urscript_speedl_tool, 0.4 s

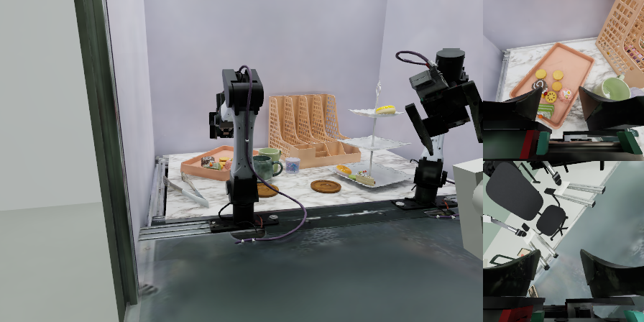R 449 181 699, -40 34 -85, -73 45 52, 88. L -59 317 1334, -2 30 95, 100 -2 2, 80. Camera 478, 0 30 95, 100 0 0

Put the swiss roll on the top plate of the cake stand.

speedl(in_tool([0.000, 0.000, 0.000, 0.00, 0.00, 0.00]), a=5) # right
rq_move(0) # right
speedl(in_tool([-0.030, -0.131, 0.101, 0.31, -0.08, -0.10]), a=5) # left
rq_move(20) # left
